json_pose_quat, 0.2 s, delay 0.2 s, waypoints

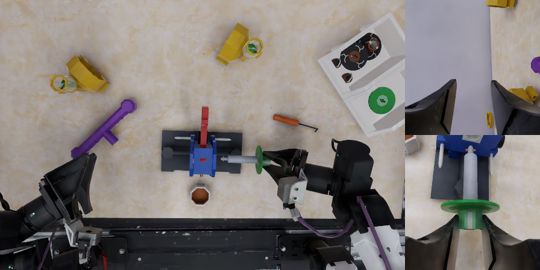R 258 -148 92, 13 90 -42, 97 -2 25, 28. L 281 234 203, 52 -85 -11, -19 1 -98, 45. Camera 401 23 783, -11 -3 -99, 0 -100 3
{"right": {"position": [0.258, -0.148, 0.092], "rotation": [0.292, -0.552, -0.637, -0.452], "gripper": 0.028}, "left": {"position": [0.281, 0.234, 0.203], "rotation": [0.132, -0.258, 0.697, -0.656], "gripper": 0.045}}

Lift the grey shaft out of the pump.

{"right": {"position": [0.261, -0.148, 0.096], "rotation": [0.289, -0.557, -0.635, -0.450], "gripper": 0.000}, "left": {"position": [0.281, 0.233, 0.203], "rotation": [0.129, -0.256, 0.697, -0.657]}}
